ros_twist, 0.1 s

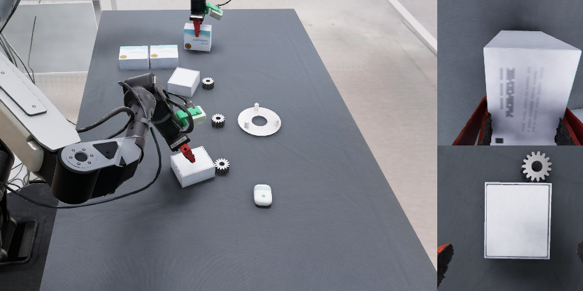R 399 -214 107, 37 14 -92, 33 -94 -1, 99. L 503 436 78, 0 1 -100, -24 -97 -1, 46. Camera 369 -921 820, 12 70 -71, 99 -14 4

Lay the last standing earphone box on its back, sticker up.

right_twist: {linear: {x: -0.180, y: 0.017, z: 0.070}, angular: {x: 0.42, y: -0.56, z: 0.89}}
right_gripper: {position: 0.100}
left_twist: {linear: {x: -0.007, y: -0.013, z: 0.261}, angular: {x: -0.01, y: 0.01, z: -0.04}}
left_gripper: {position: 0.039}
